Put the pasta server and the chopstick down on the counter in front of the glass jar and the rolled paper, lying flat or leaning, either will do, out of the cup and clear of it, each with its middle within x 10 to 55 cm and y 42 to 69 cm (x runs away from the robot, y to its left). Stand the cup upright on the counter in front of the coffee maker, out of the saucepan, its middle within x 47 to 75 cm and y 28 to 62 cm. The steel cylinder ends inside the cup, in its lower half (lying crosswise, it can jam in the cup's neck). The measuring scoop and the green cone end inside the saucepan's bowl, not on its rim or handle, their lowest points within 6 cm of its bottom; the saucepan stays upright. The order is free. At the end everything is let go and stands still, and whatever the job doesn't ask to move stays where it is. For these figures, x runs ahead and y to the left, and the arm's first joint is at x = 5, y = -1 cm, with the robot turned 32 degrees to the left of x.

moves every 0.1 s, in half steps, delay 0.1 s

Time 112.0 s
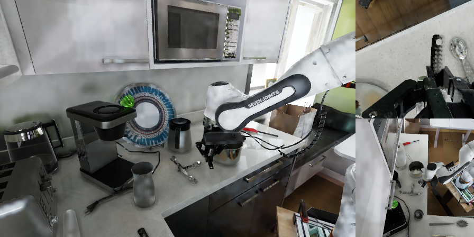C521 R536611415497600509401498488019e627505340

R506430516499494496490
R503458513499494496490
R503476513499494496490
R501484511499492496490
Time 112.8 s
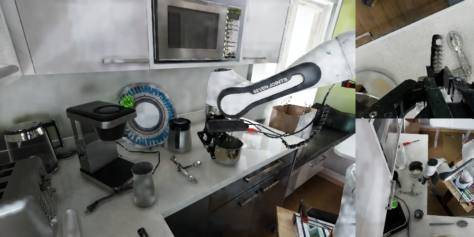C521 R538601416497600509401499486019e630504338

R498494508
R497502505
R497506503
R499506502
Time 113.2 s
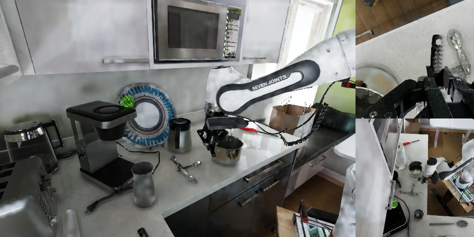C521 R537600417498600509401500485019e630504338

hold
hold
hold
hold
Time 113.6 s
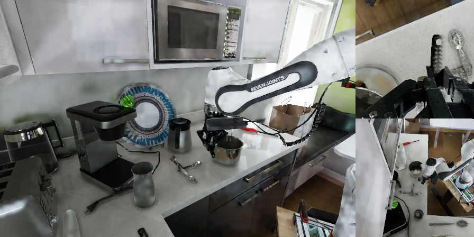C521 R537600417499600508401500485019e629505339

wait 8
R510498517499506502490e502500501
R539502564496522507490e496500507
R582504627494542515490e492502516
R628506681491560525490e486502527
R658510708494568530490e484504537
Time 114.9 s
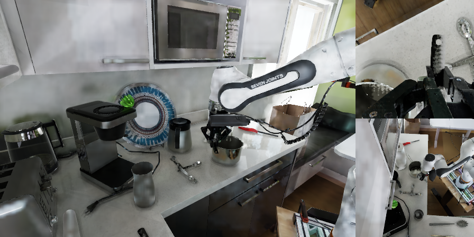C521 R545600427496600508400497497019e629505339

R661514694497564528490e481504540
R623514645498548522490e481504539
R559512582498528514490e482504530
R507510537498512508490
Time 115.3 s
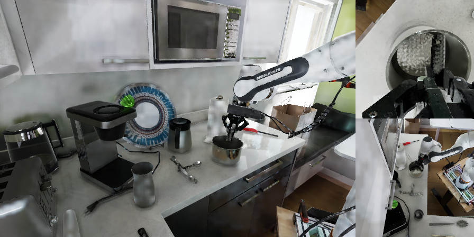C521 R572600453487599509405485527019e629505342

R477508515499504504490
R473508509
R479508509
R485508510
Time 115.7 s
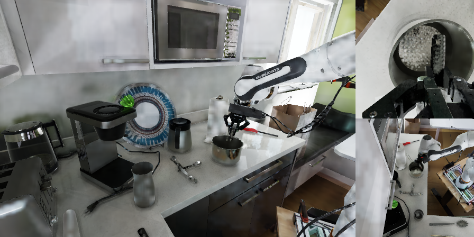C521 R572600456486599509406484529019e628505344

R489506510
R494506509
R497502505
hold
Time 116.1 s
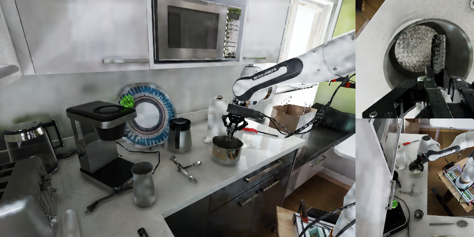C521 R571601457485598509406483530019e627505345

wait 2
R501498496
R501498496
R501498496
R503498497
R503500497
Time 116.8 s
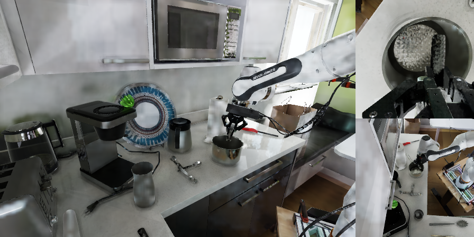C521 R570601457485598509406483531019e627505345

R503498497
R503500497
R503500497
R503500497
R503500497
R503500497
R503500497
R503500497
R501500496
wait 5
R498520501
R495538503
R492558508
R486572513
R481580516
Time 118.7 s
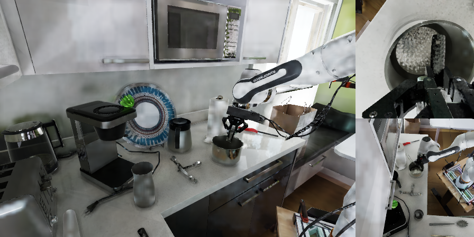C521 R571605456485599509407483531019e627505346

R477582517
R475582516
R474580518
R474578518
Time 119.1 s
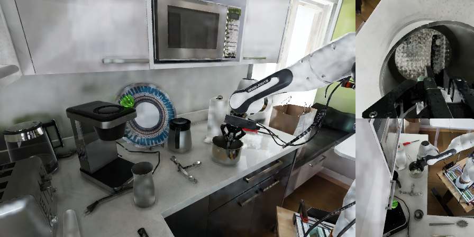C521 R570616457486599509407484533019e624506350

R474578518
R477574517501494502490
R479570517501494502490
R479558515501494502490
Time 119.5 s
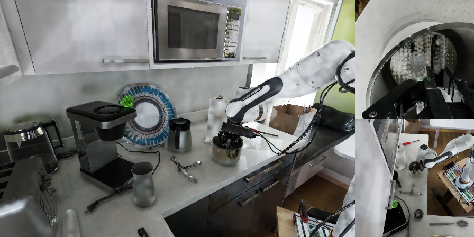C521 R568626458486599509407484533019e620508355

R482548514501494502490
R482542512501494502490
R482538512501494502490
R484528512501494502514
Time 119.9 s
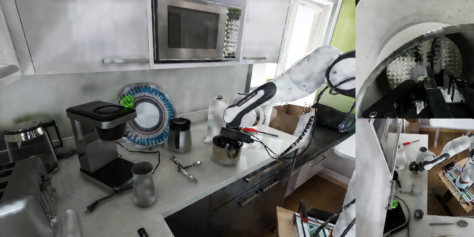C521 R567633459485599508407484533019e617509359

R487520511502494501513
R487514511502494501513
R487510511501496502506
R489510511
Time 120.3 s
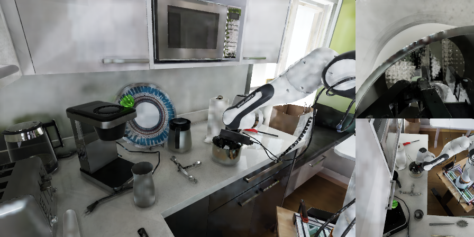C521 R567635459485599508407484533032e616510360

R489510511
R491510510
R492508508
R494504507
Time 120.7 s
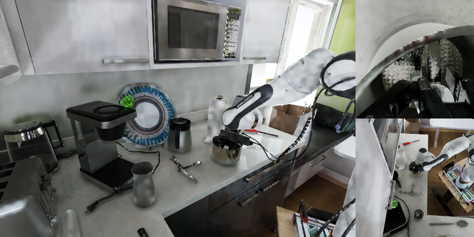C521 R566636459484598508407483532032e616510361

R498500506
R501498504
R506474500
R510452494
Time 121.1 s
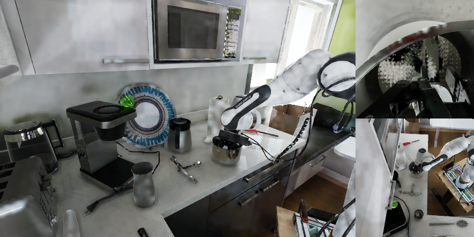C521 R565636460484598509407482531032e615511362

R516412488
R523376477
R527350462499498498515
R528338448499500498515
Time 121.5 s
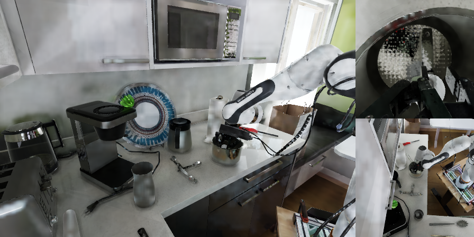C521 R565626462483598510407481530033e618509358

R525344430497504495540
R520354418497506495530
R517380422497506495540
R515402429498506493535
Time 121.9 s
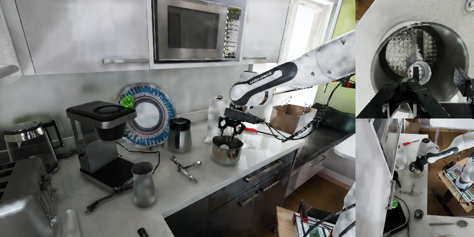C521 R566604456482598510406480528057e626505346

R516442448498506493526
R518472463498506493517
R519494476498506493507
R518504480496506491500
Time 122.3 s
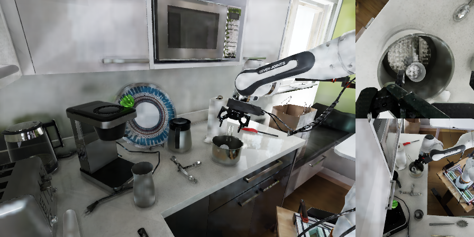C521 R566593450481598510406479528088e631504339

R518504480496506491500
R517504482496506491500
R514502485498506493500
R509498488
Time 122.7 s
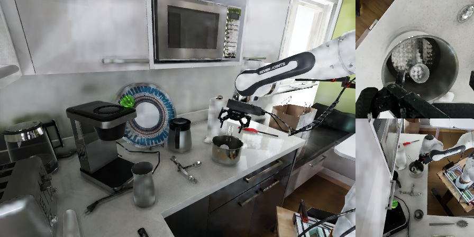C521 R567594449484598509406482529088e631504338

R508496492
R506496493
R505498497
R504500499
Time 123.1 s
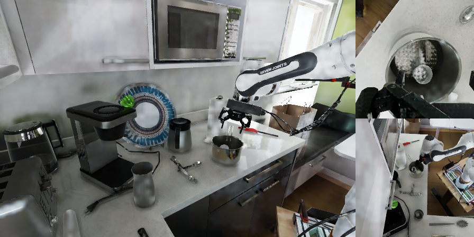C521 R568594448485598509406483531088e631504338

hold
hold
hold
hold
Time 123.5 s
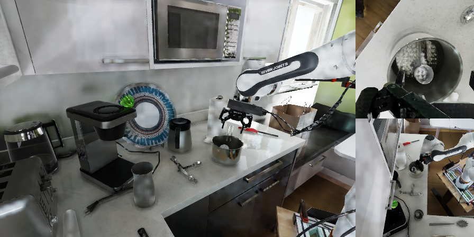C521 R568594448485598509407483531088e632504337

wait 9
R492496506504498501500e497500503
R473486516511492497500e494500507
R442470530523482492500e488500513
R402448542535472486500e480502522
R353424548548464484500e471502532
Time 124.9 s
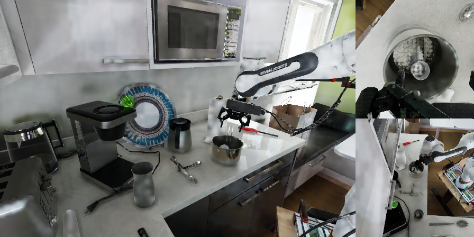C521 R565592449487598514404484525088e631504337

R304404543558458484500e459504537
R261384527567452489500e448506538
R316414515547466496500e456504532
R294402495549462501500e451506530
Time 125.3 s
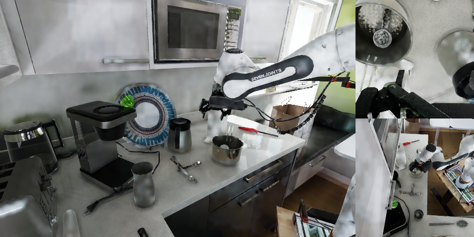C521 R540577453489591540401489498088e627505340

R271384474557454505500e445508527
R316406476545464504500e455506523
R285396437545458508500e449508520
R267382405551452511500e444510516
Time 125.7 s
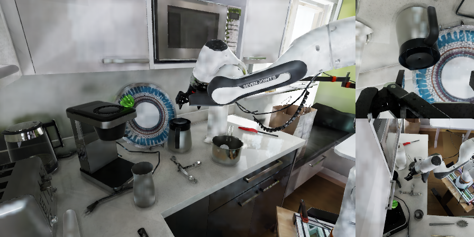C521 R511562448478578558404493474088e622505342

R317406424540462513500e453508512
R308404391538458514500e450510507
R314402376537456516500e451510506
R314400359539454519500e449512503
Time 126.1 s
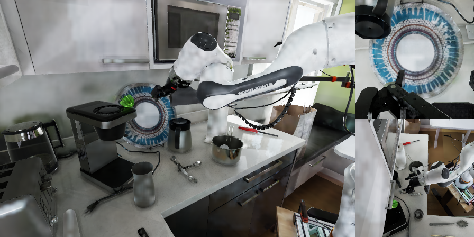C521 R483548433461563567413497452088e616506342

R338414362531460516500e454510502
R383440396521470514500e462510502
R428464446512482509500e472508505
R458480480504492507500
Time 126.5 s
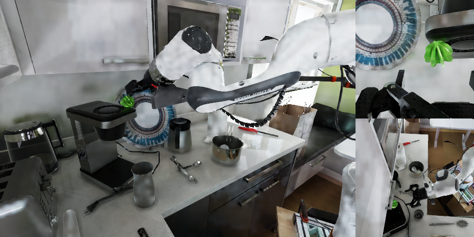C521 R463536414444550567424501435088e612507342

R474490495500496506500
R478492496500496506500
R480492497500496506500
R483492495501496504500
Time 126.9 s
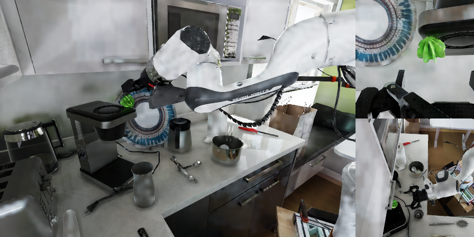C521 R461535413443548566425501434088e611507342

R485496496
R489498495
R493498496
R497498497
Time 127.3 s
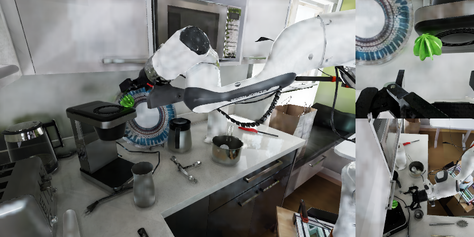C521 R459534412441547566426500433088e610508342

hold
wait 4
R493512512
R485524525
R474536536
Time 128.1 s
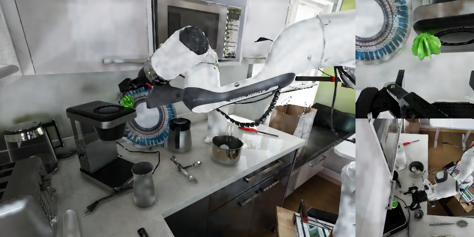C521 R458535413441547566426500433088e609508343

R465544545
R460544549
R458542549
R458536549
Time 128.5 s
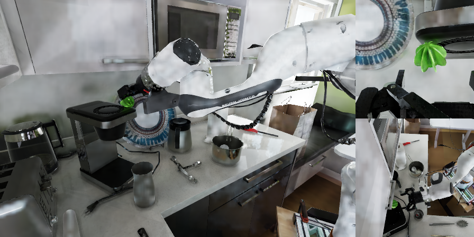C521 R455541418441547566426501433088e604510346

R461530545
R470518535
R473514532
R476510529
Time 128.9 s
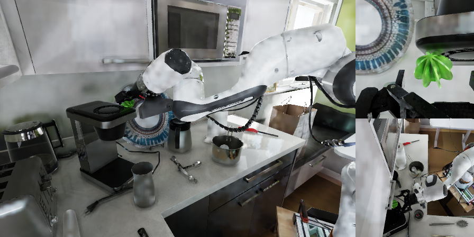C521 R450547424442548566426501433088e598513349

R478508527
R484506523
R484506521
R487504519
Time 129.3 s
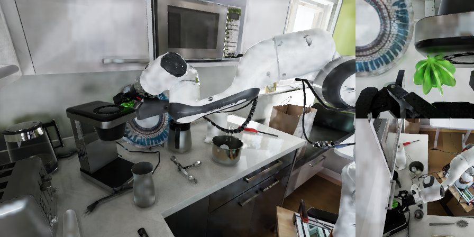C521 R447549426442547566426501433088e595514351

R486506521
R486506521
R486506521
R489504520
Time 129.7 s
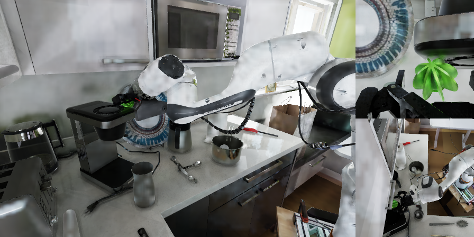C521 R445550428442547566426501433088e593516352

R492500514
R497498512
R497496510
R500496508
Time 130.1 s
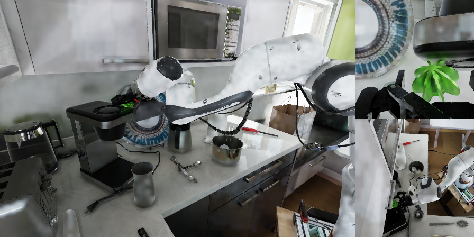C521 R444551429441547566426501433088e592517353

R500496508
R500498508
R499500504
hold
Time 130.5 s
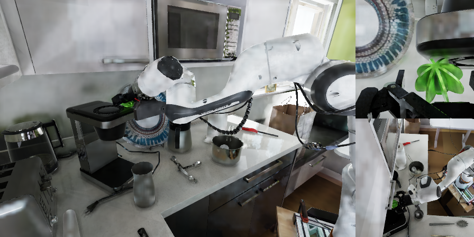C521 R445550430441547566426500433088e592517353

hold
hold
hold
hold
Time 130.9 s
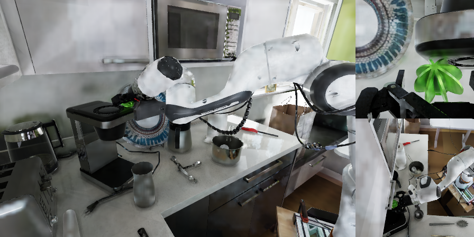C521 R444550430441547566426500433088e592517353

hold
hold
R502500501500500500460
R502500501500500500460
R502500501500500500460
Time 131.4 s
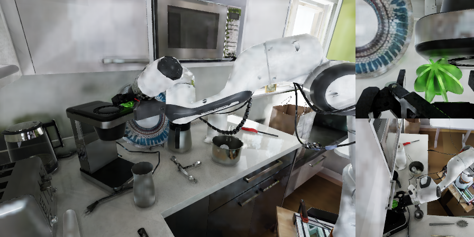C521 R444550430441547566426500433081e592517353

R502500501500500500460
R502500501500500500460
R502500501500500500460
R500500500500500500460
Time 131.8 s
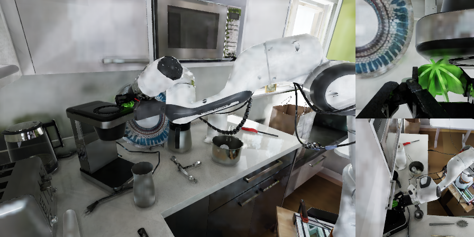C521 R444550430441547566426500433054e592517353

R501500498500500500460
R501500498500500500460
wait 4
R506480493
R511462489
R535442470
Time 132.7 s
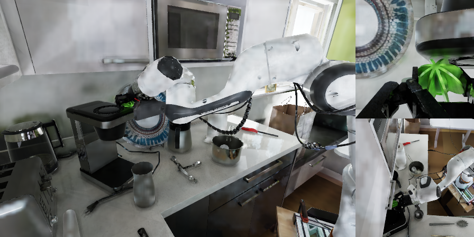C521 R444550430441547566426500433054e593516353

R558428453
R580436441
R598452435498504493490
R599472437496504493490
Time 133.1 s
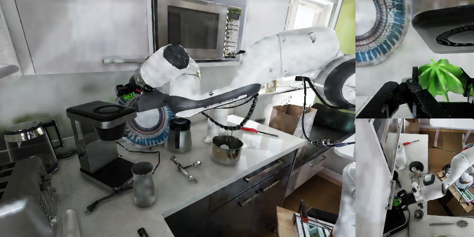C521 R447539425438544565427499432054e598513350

R598484441496504493490
R591492448496504493490
R583496454496504493490
R573498459496504493490
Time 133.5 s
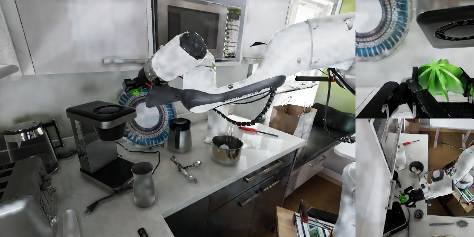C521 R457533417438544566427499432054e608508344

R561502466496504493490
R553504473496504493490
R545506477496504493490
R541506480496504493490
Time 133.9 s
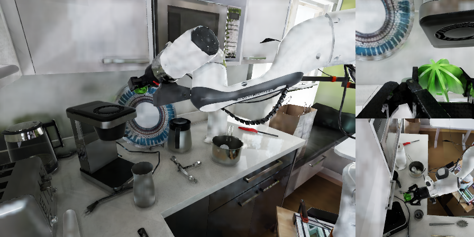C521 R463532413439544566427499432054e614506341

R539504479495504495490
R538504481495504495490
R538504481495504495490
R536504483498504493490
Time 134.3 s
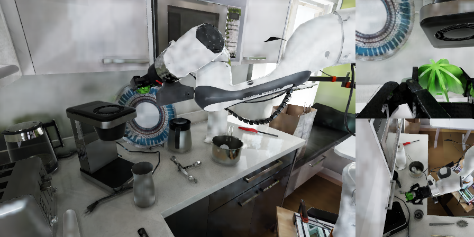C521 R465531411439544565427499432054e617506339

R530506487498504493490
R525508490498504493490
R523510492498504493490
R520510493497504495490
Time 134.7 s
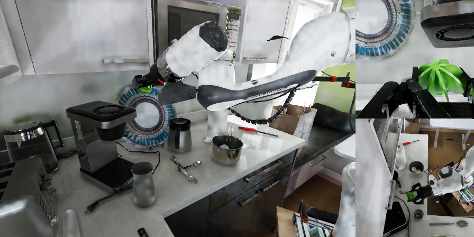C521 R467530410439544566426499432054e618505338

R520510493497502495490
R516506494497502495490
R513504497
R508502500
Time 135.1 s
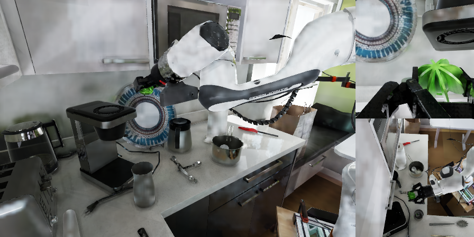C521 R469531409441546566426500433054e619505338

R502500501
hold
R497500503
R497500503
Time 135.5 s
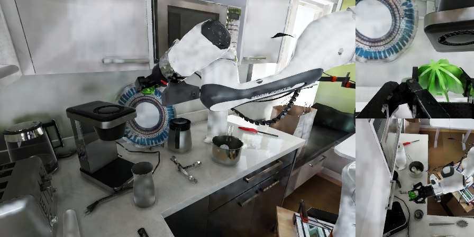C521 R470531409441547566425500433054e620505337

R496500501
R496500501
R496500499
R496500501
R496500501
R496500501
R496500501
R496500501
R496500501
R496500501
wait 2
R496498501
R498496501
R498496501
R500500506e498500501
R511510522499502496490e499500502
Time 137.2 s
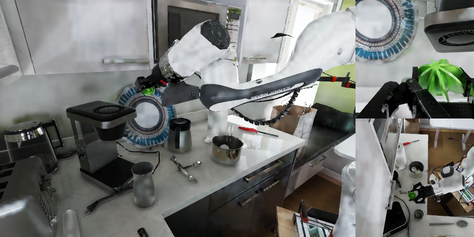C521 R470532409441547566425500433054e620505338

R526522544499506489490e499500504
R545538572499508481490e498500506
R569556597497512472490e500500508
R591572615495514465490e502500509
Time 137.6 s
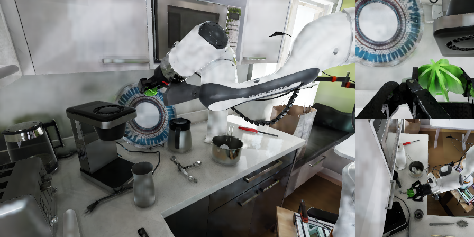C521 R473535415445550567424504435054e620505339

R613586627492516461490e506500510
R633598631489514456490e508500508
R652606627484512452490e510500509
R668614621478510451490e510500509
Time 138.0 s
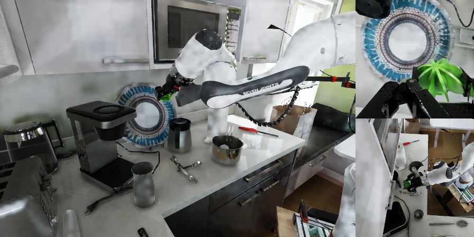C521 R488547435461563568421516440054e619506341

R682620610474508450490e512500509
R690622596469504452490e512500509
R694624579464500455490e514500510
R695622560459498460490e514500510
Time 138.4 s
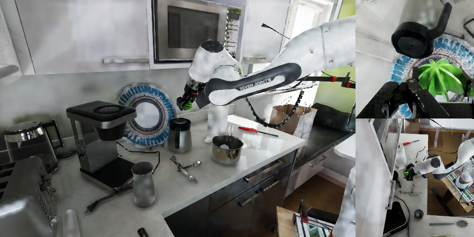C521 R513564454482578559424527441054e620506344

R691616543455494465490e514500508
R682610524454492471490e514500508
R672602508454490477490e515500506
R659594495457488484490e515500506
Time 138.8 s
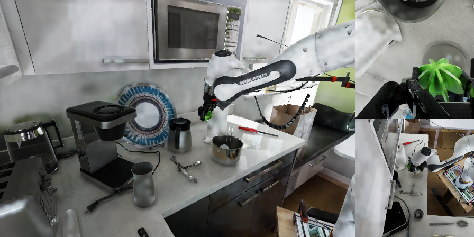C521 R541582462495592539431525433054e621506346

R643584484459486491490e515498504
R627574476462486496490e516498502
R611564472465488501490e514498502
R593552469468490502490e513498499
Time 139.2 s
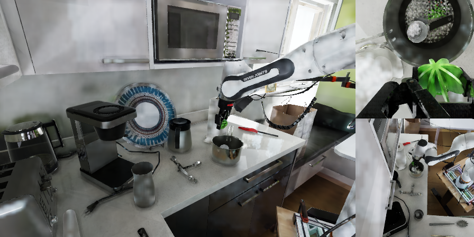C521 R561594462497598519437513424054e623506348

R576542471474492503490e511498499
R559530472481494503490e509498496
R542522476487496503490e507498496
R528512481491498502490e508498494
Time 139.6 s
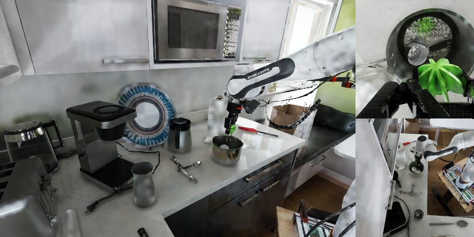C521 R571600460495600507441503420054e624506349

R519508482494500500490
R515504483
R514504485
R514504485
